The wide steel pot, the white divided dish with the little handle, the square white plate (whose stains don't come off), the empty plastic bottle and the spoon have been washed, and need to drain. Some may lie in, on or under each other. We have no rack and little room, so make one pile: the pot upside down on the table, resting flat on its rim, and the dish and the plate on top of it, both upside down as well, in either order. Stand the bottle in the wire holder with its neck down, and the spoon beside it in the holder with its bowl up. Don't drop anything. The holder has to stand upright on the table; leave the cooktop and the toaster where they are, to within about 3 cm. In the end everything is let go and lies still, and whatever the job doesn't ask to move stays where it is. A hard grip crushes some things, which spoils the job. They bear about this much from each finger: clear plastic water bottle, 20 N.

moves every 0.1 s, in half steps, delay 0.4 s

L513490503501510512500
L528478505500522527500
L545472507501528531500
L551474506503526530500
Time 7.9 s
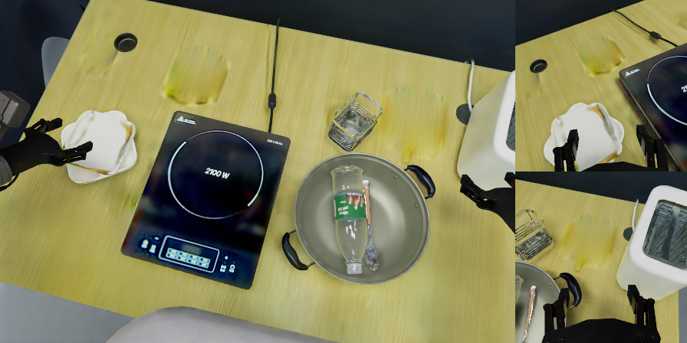C568 R601669316497559581600498505073e571661196 L412671338548557567580503440073e395649218

L559476506503526530500
L568474508505526528500e457454543
L570476508506524525500e464456546
L571482505506524523500
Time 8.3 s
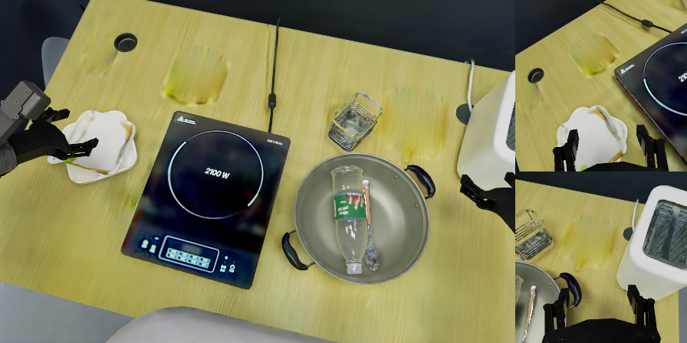C568 R601669316497559581600498505073e571661196 L419666340545565560568519429073e387643223

L573484505507522519500
L574484507506520517500
L573484505506518515500
L573486505508518515500
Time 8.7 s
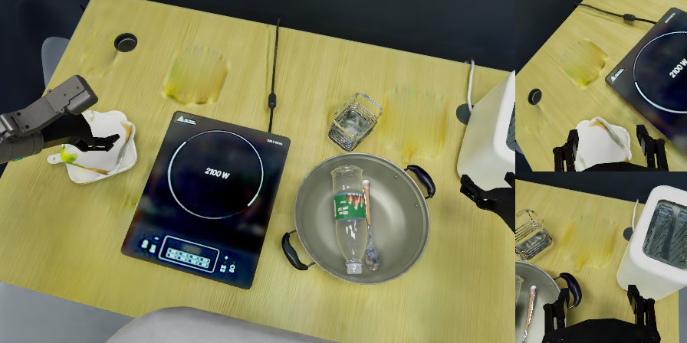C568 R601669316497559581600498505073e571661196 L433661342543572555550532420073e380635232

L575488504507518513500
L575490502507518513500
L575490502507516511500
L575490502507516511500
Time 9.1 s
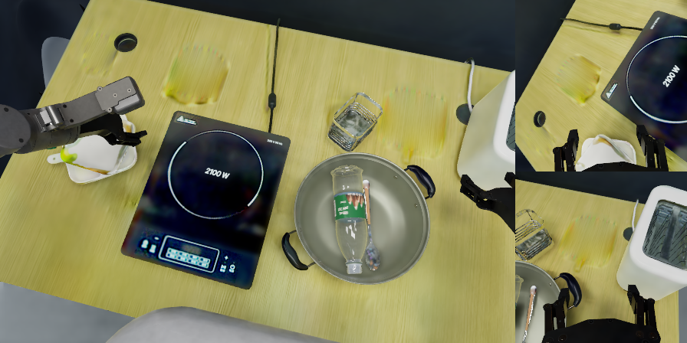C568 R601669316497559581600498505073e571661196 L445659343541574554537540416073e378630242

L575490504509516510500
L577490502508516508500
L578492499506516509500
L576494500506516509500
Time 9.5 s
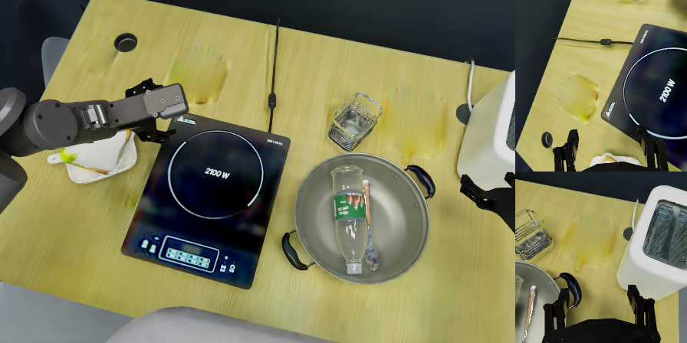C568 R601669316497559581600498505073e571661196 L460658344541575552524547415073e379627254

L577496502506516507500
L576498500504516507500
L574500500504514507500
L574502500506514507500
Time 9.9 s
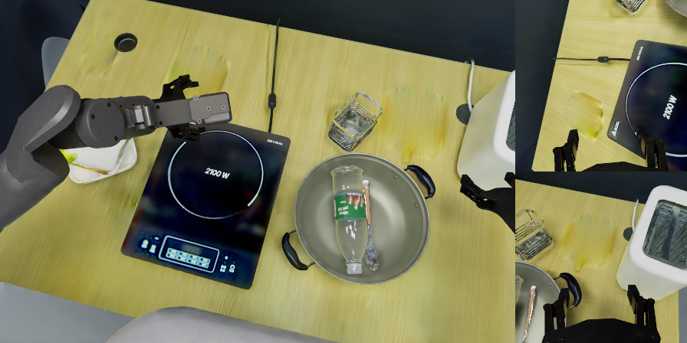C568 R601669316497559581600498505073e571661196 L476656344541575552509553416073e387628268

L575504496506516507500
L573504495504516507500
L573506496504516507500
L575508496504518507500
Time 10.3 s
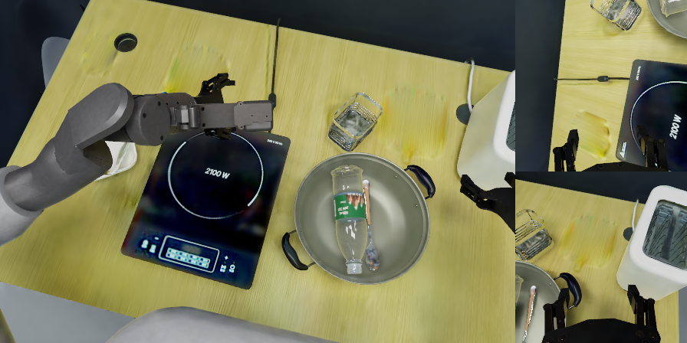C568 R601669316497559581600498505073e571661196 L491656345542575551498557418073e396630278

L573510495504518507500
L571510495504518507500
L572514493502518508500
L570514493502518508500
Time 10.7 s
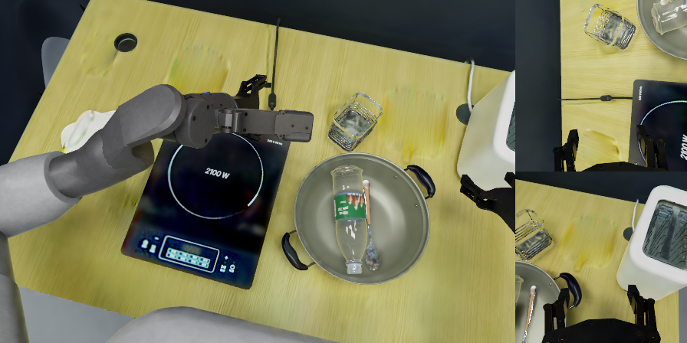C568 R601669316497559581600498505073e571661196 L506658344544576548485558420073e406630287

L569518489502522508500e546480530
L569522487502524508500e544476528
L564520493502524510500
L563524487500528510500
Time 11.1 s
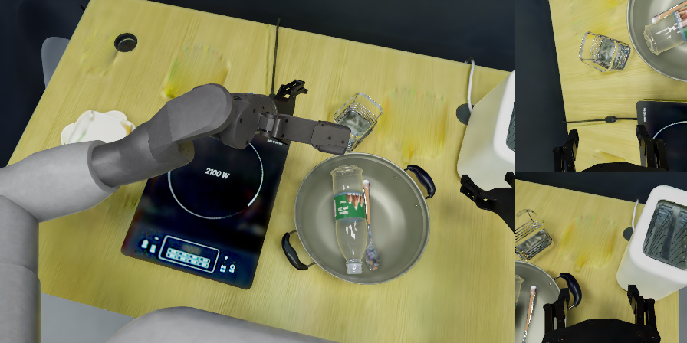C568 R601669316497559581600498505073e571661196 L519660343546577544474559424073e416630292

L562530483498530511500
L554538478496534509500
L548540478496536509500
L534542477496536509500
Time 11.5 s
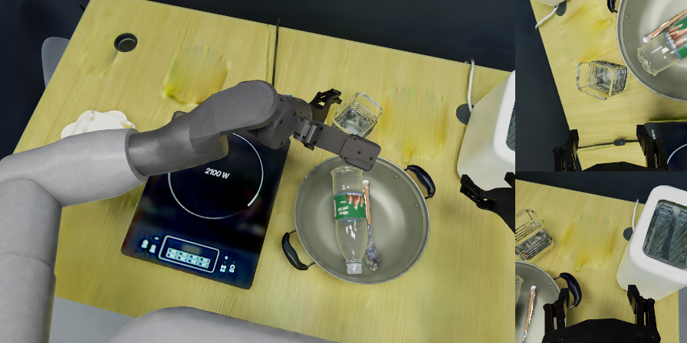C568 R601669316497559581600498505073e571661196 L533664340548579537457558431073e425627297

L529542474496538507500
L517544475496538507500e515484509
L508544475495538505500e513482509
L499542480497536505500
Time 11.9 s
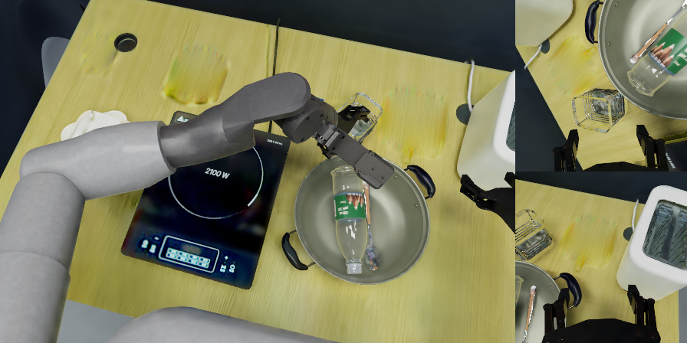C568 R601669316497559581600498505073e571661196 L545672335551584520435553445073e434626299

L492542477495536505500
L488542474495538503500
L484540477497536503500
L488526486499520502500
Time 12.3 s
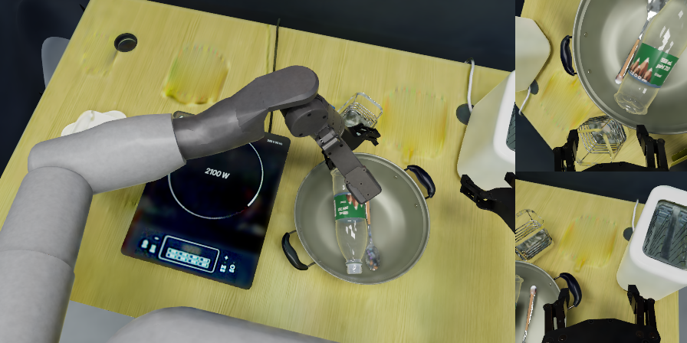C568 R601669316497559581600498505073e571661196 L547681329551586503420549465073e437624300

L491520488498516500500
L488520486498520499500
L486522487496518501500e501492504
L489518488498514500500e501490504
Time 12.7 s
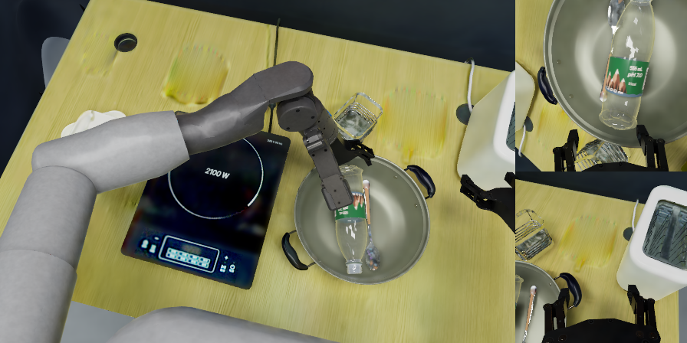C568 R601669316497559581600498505073e571661196 L545687325549587490413547482073e438624300

L493512496500510500500
L493512496500508500500
L493510496500508500500
L492510494498508500500
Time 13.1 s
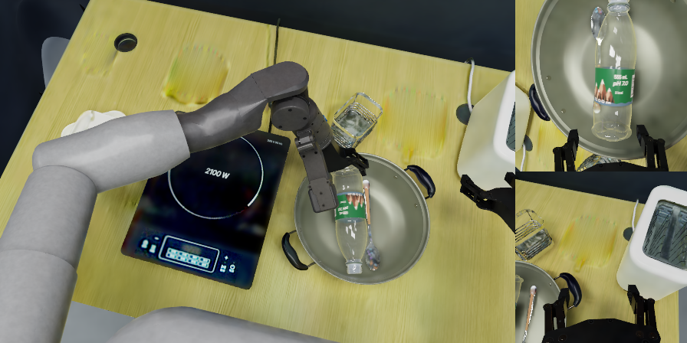C568 R601669316497559581600498505073e571661196 L543691322548586481412547492073e438624300

L492512494498508500500
L494510493500508500500
L499506496
hold
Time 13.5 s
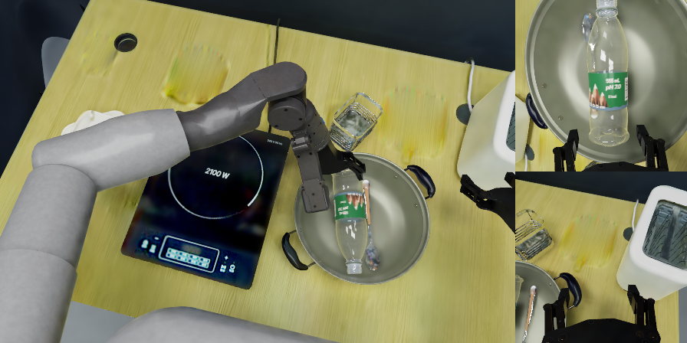C568 R601669316497559581600498505073e571661196 L541693321546586478412547499073e438623300

hold
hold
hold
hold
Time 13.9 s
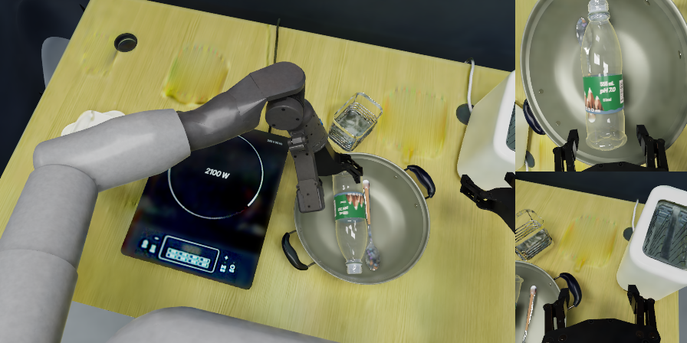C568 R601669316497559581600498505073e571661196 L541694320546586476412547501073e439624300

hold
L509518494501500498500
L519536487505498495500
L522548480503498495500
L520542481503498495500
L514528488
L510522491501500498500
L513520493
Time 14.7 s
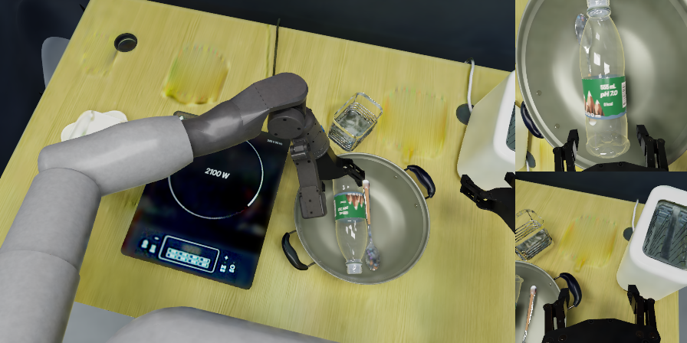C568 R601669316497559581600498505073e571661196 L543699319548585479413550502073e439626299

L508522492502498500500
L509518494
L505510495
L505506497
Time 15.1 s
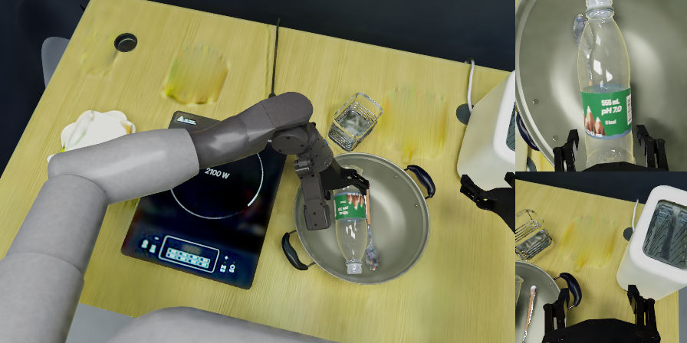C568 R601669316497559581600498505073e571661196 L547705317550584480414552503073e441629298

L504508499
L506510499
L506512499
L506512499
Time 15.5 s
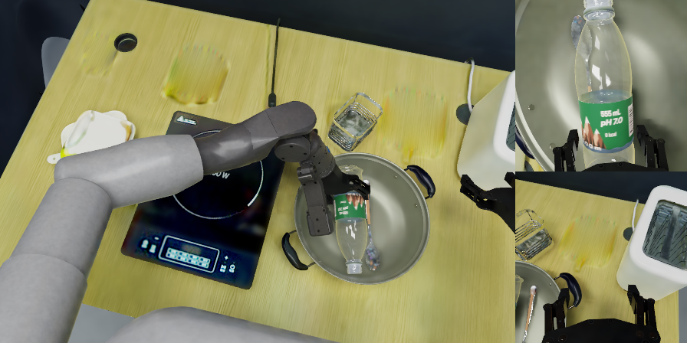C568 R601669316497559581600498505073e571661196 L548707316551584481415552503073e442630297

L503508497
L501504498
hold
hold
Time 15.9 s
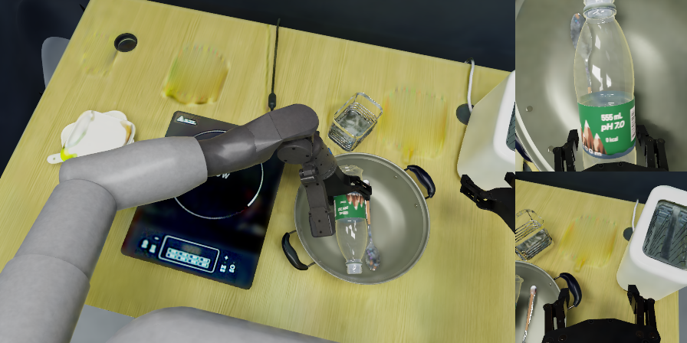C568 R601669316497559581600498505073e571661196 L549710316551584482415552503073e444631297

hold
L500500500500500498495
L500500500500500498495
L498500500500500500492
L499500502500500500492
L500500502500500500492
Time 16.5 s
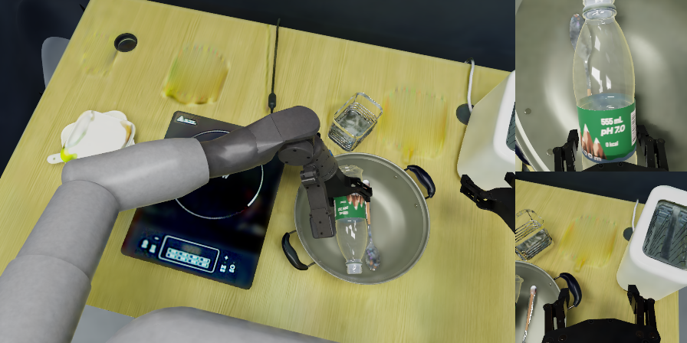C568 R601669316497559581600498505073e571661196 L550710315551584481415552503071e444631296

L500498500502500500492
L500498500502500500492
L500500500500500500492
L500500500500500500492
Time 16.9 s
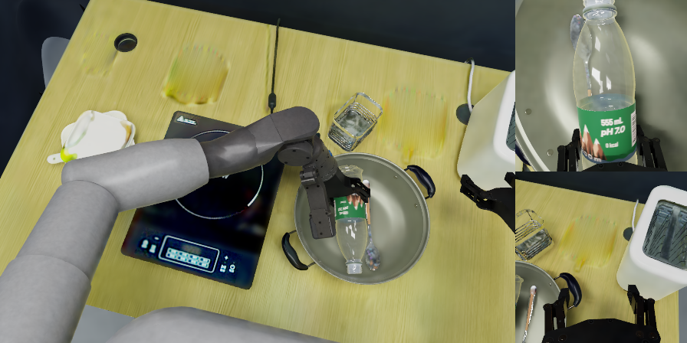C568 R601669316497559581600498505073e571661196 L550710315551584481415552503062e444631296

L500500500500500500495
L500500500500500500495
L500486500500500500506
L500470500
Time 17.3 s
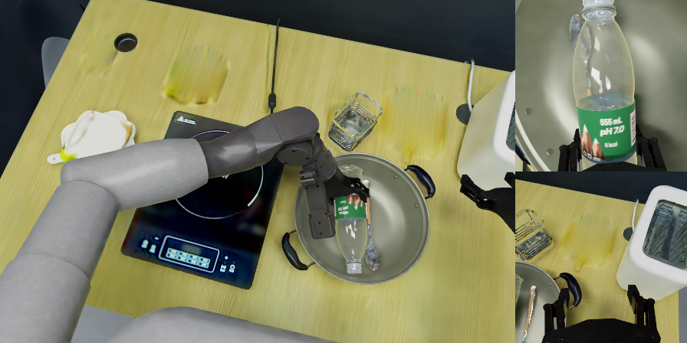C568 R601669316497559581600498505073e571661196 L549710315551584482415552503059e444631296

L502448501
L503434503
L503422503
L502420501
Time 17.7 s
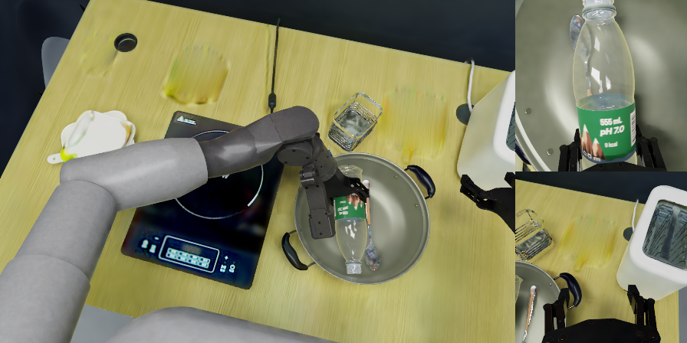C568 R601669316497559581600498505073e571661196 L549709315551584482415552503058e443631297

L505418503
L503418503
L503448503e495492503
L503480503e500504498
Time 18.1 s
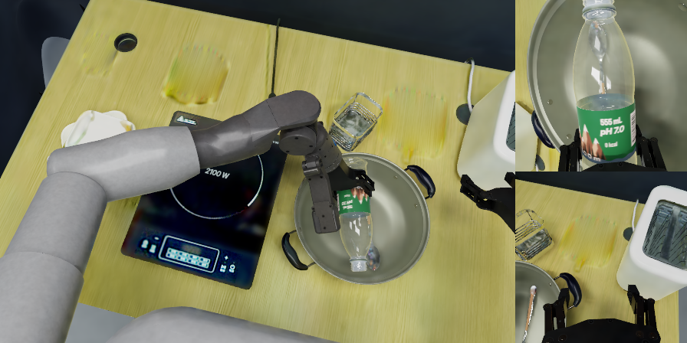C568 R601669316497559581600498505073e571661196 L549696315550584481414552503058e441627299

hold
hold
hold
hold
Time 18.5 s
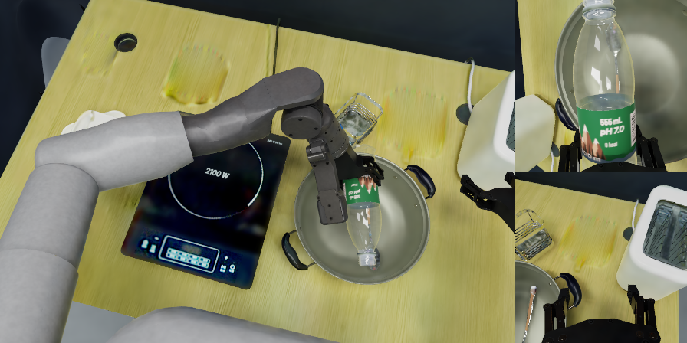C568 R601669316497559581600498505073e571661196 L549684316551584482415552503058e439623301

L510488516516504496500
L521480534532508494500
L524468539535508493500
L520466540535508493500
L518460541535508493500
L514460542535508493500
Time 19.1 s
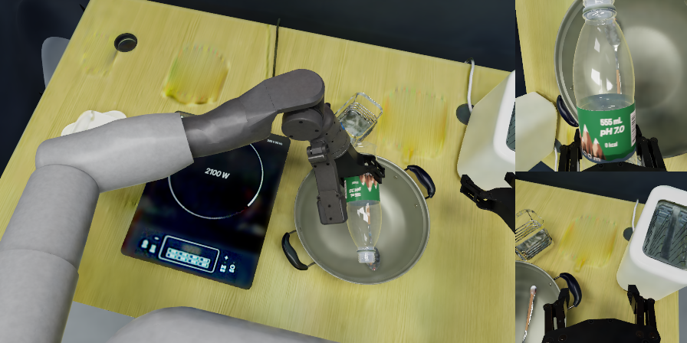C568 R601669316497559581600498505073e571661196 L551683318552585488416553508058e439623301

L513456544535508493500
L509456543535506493500
L507452544535506493500
L506454542535508493500
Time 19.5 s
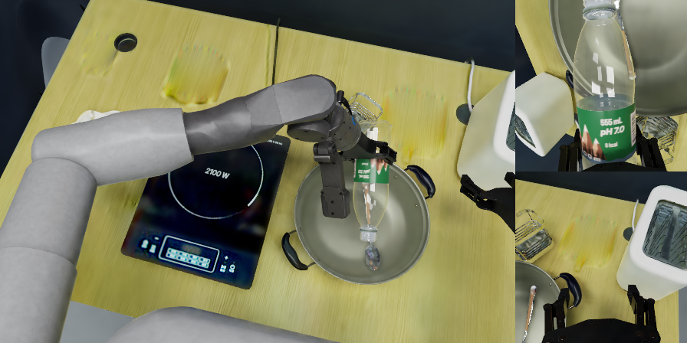C568 R601669316497559581600498505073e571661196 L555674328556582509420552530058e439619302

L504454542535508493500e485496499
L502458541535508493500e484498500
L502458541535508491500
L500462541535508493500
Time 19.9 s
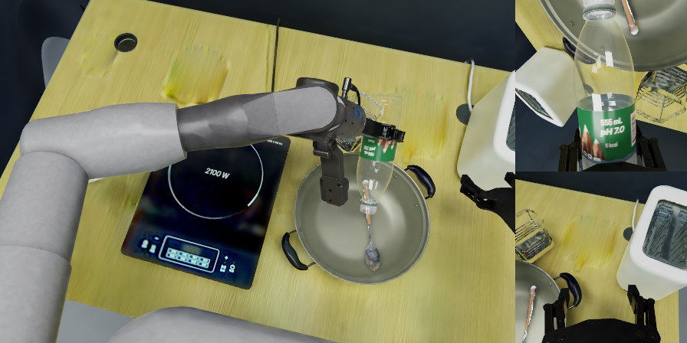C568 R601669316497559581600498505073e571661196 L557666336560576525424546545058e437616303

L498466542535508493500
L498470542533506494500
L495476540533506494500
L497480538533508494500
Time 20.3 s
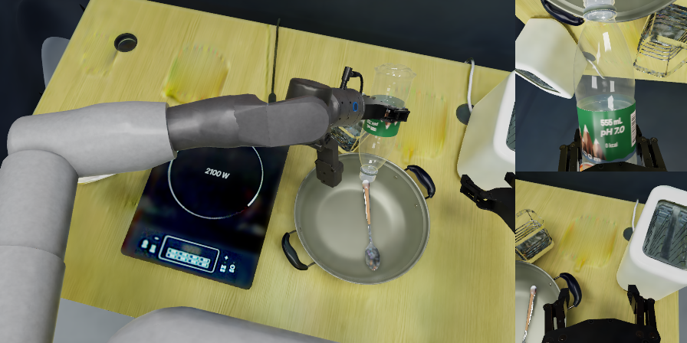C568 R601669316497559581600498505073e571661196 L558657346566563541429535561058e434615303

L496494524520504497500
L496500524518502498500
L496496528524504496500
L495504528520504497500
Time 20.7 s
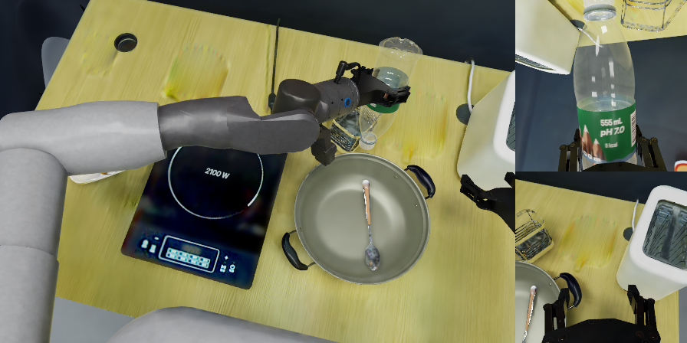C568 R601669316497559581600498505073e571661196 L558650355572545552435520573058e431613303

L496506516510502500500
L495506514508500500500
L498504515512502497500
L498508515512502497500e499516496
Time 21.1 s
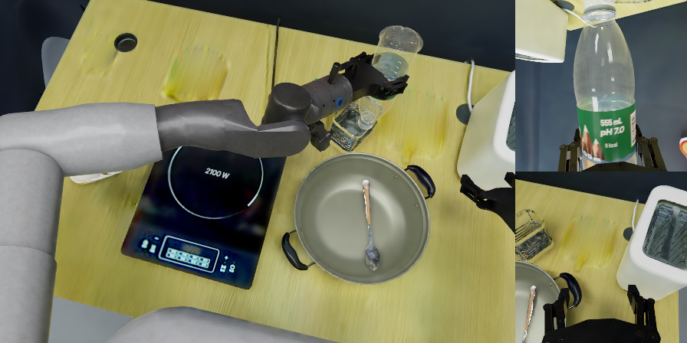C568 R601669316497559581600498505073e571661196 L558649360575535556437510577058e430614303

L497510513510502500500
L498506511508502498500
L499504513510502498500
L498508509508502500500
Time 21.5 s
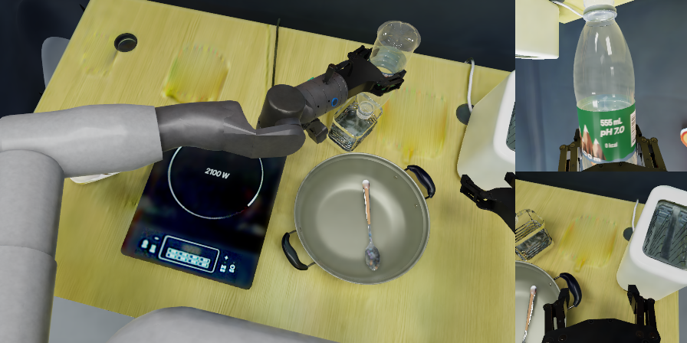C568 R601669316497559581600498505073e571661196 L557649362576530558438504579058e430615303

L499508504
hold
hold
hold
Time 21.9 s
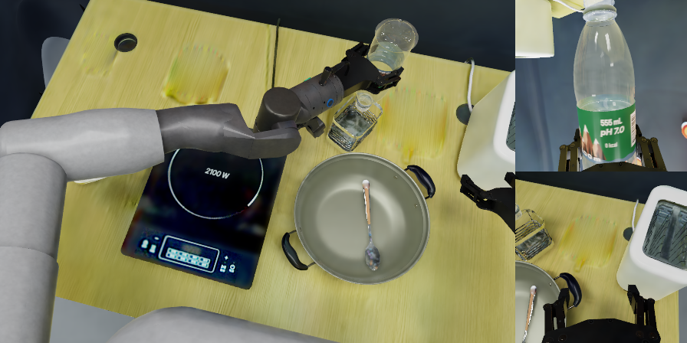C568 R601669316497559581600498505073e571661196 L557650365577525558440500580058e430616302

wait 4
L504520499500502500500
L509542496500504500500
L505560497498506500500
L500564498498506500500
L497566503500506500500
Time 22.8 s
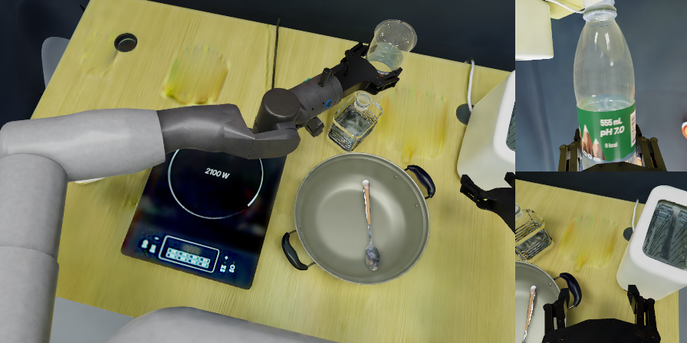C568 R601669316497559581600498505073e571661196 L558651365578525558440499580058e431617302

L498564500500506500500
L496542501
L498534500499502502500
L500532500500504500500
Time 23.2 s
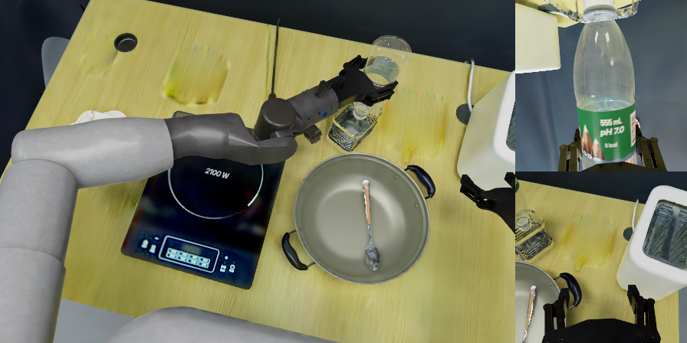C568 R601669316497559581600498505073e571661196 L559661364580525554444500583058e433621301

L498536500
L498534500498502500500
L500524500
L499518502500502500500
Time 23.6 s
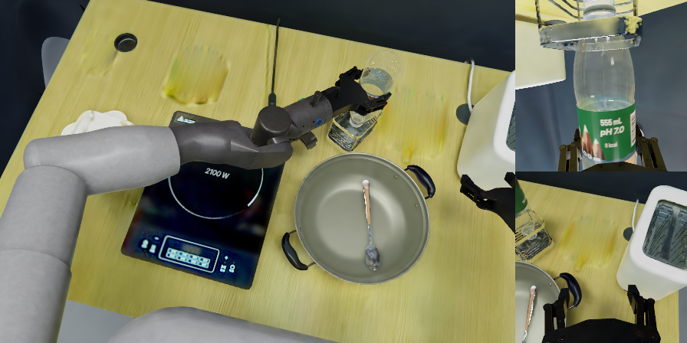C568 R601669316497559581600498505073e571661196 L559670364582525552447500585058e435624300

L500516500
L500510500
L500510500
L500510500500502500500
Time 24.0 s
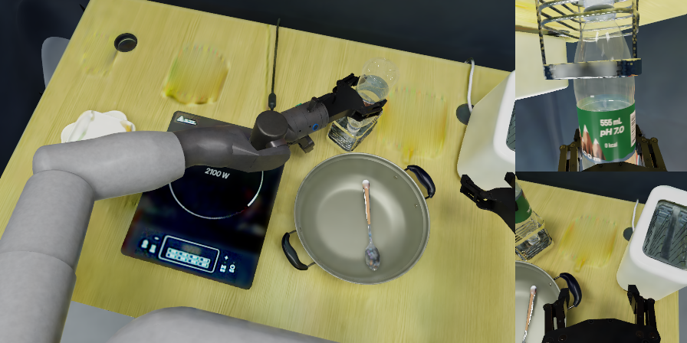C568 R601669316497559581600498505073e571661196 L558675364583525550448500585058e437627299

L500514500
L498514500
L500508500
hold
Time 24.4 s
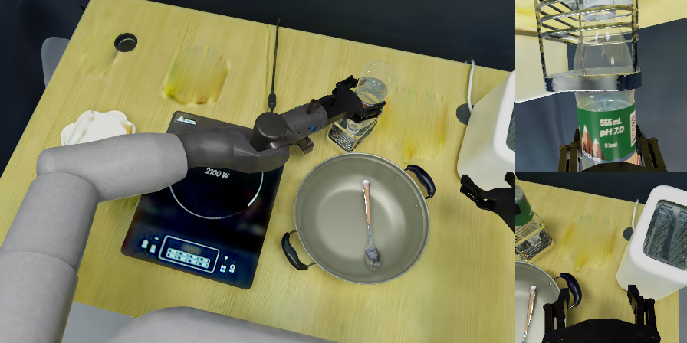C568 R601669316497559581600498505073e571661196 L559678364583525550449500586058e438628298

hold
hold
hold
L498500500500500500514
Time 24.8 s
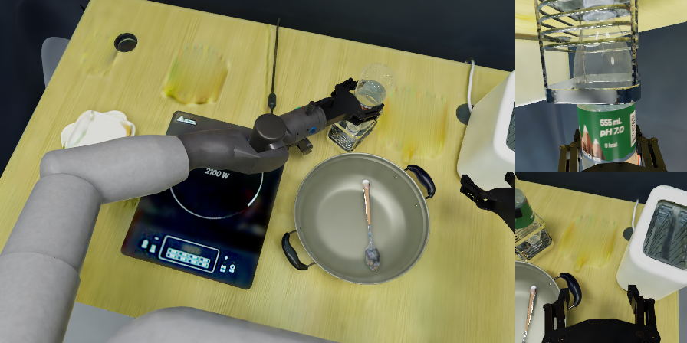C568 R601669316497559581600498505073e571661196 L558679364583525549449500586058e438628298

L498500500500500500514
L500500500500500500510
hold
hold
hold
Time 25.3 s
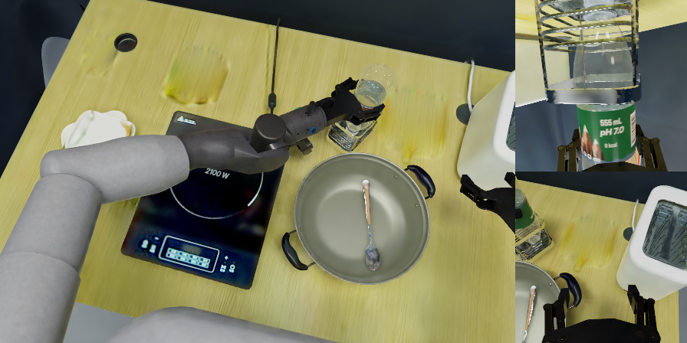C568 R601669316497559581600498505073e571661196 L559679364584525549449500586066e438628298

hold
R490500500499488488500 L483496490
R479500499498476476500 L464490478
R474502496495472472500 L450486471
R474504496495472472500 L447480468
R475502500495470472460 L441480469
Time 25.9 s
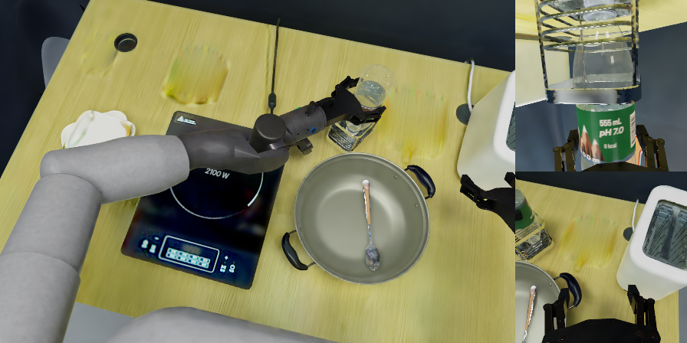C568 R601669316497559581600495508073e573660195 L557679363584525549449500586072e436628298

R475504500495470472460 L437482470496498499500
R477504499495470472462 L433486479491494496500
R477506499496470474481 L433488488488490495500
R480506501496470474493 L428492493488488495495
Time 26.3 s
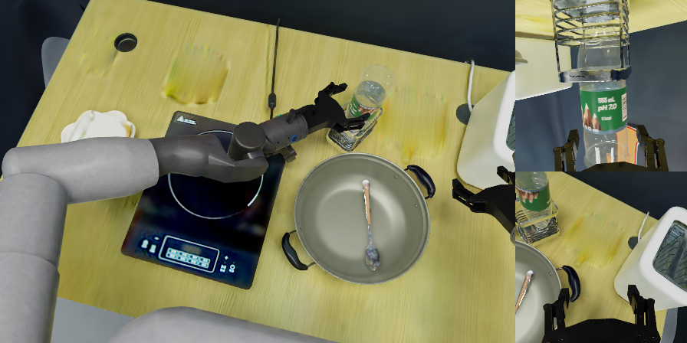C568 R596669316493561579594478526066e580657192 L548677358583525549449500586072e425626297

R480504503496470474500 L430492490488488493495
R480504503498468474500 L430496490485486491492
R482506502498468474500 L429496489485486491492
R482510500496470474500 L429498489485486491492e445500460
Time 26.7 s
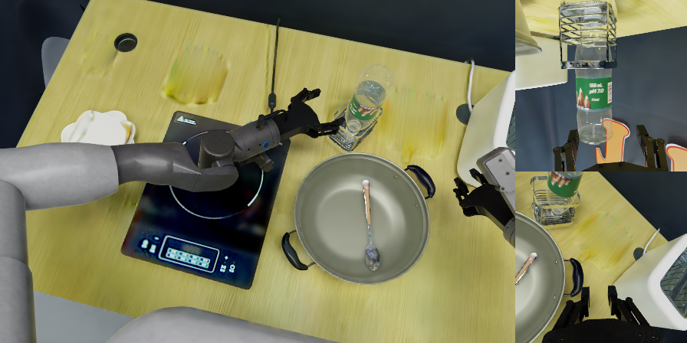C568 R591670316488566574578460548022e590651191 L532674354581526552444508583071e410622293

R482508502496470474500 L428500491485486491492e448500457
R482508502496468476500 L427504489485484489492
R484508502498468476500 L429504489485484489492
R484510502498470476500 L431506486485484489492
